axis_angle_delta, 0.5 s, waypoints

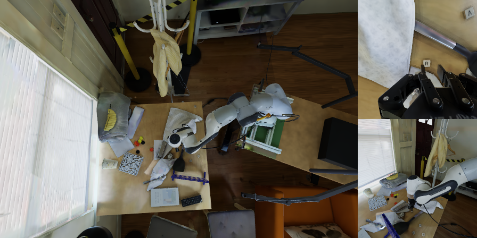R 569 481 58, 0 0 -100, -57 82 0, 32. Camera 494 621 1552, 8 -23 -97, -94 -34 0

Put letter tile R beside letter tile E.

position: 0.3 -0.1 -4.7; rotation: 0.51 -0.46 0.72 0.4; gripper: 3.1
